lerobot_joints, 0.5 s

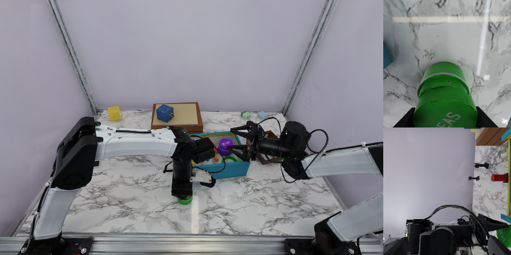R joints 22 83 27 55 -51 90, 278 -146 220, 29 96 -1, 0 -1 -100, 79. L joints -64 124 101 -67 0 26, 180 23 60, 1 0 -100, -100 1 -1, 61. Camera -180 1 658, 76 -1 -64, 0 -100 1
{"right_j1.pos": 22.3, "right_j2.pos": 82.5, "right_j3.pos": 26.8, "right_j4.pos": 55.5, "right_j5.pos": -51.0, "right_j6.pos": 90.3, "right_grip.pos": 83, "left_j1.pos": -64.1, "left_j2.pos": 123.9, "left_j3.pos": 100.8, "left_j4.pos": -66.7, "left_j5.pos": 0.0, "left_j6.pos": 26.3, "left_grip.pos": 64}

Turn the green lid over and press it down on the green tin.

{"right_j1.pos": 22.3, "right_j2.pos": 82.5, "right_j3.pos": 26.8, "right_j4.pos": 55.5, "right_j5.pos": -51.0, "right_j6.pos": 90.3, "right_grip.pos": 84, "left_j1.pos": -64.2, "left_j2.pos": 126.8, "left_j3.pos": 102.8, "left_j4.pos": -66.2, "left_j5.pos": 0.1, "left_j6.pos": 26.7, "left_grip.pos": 53}
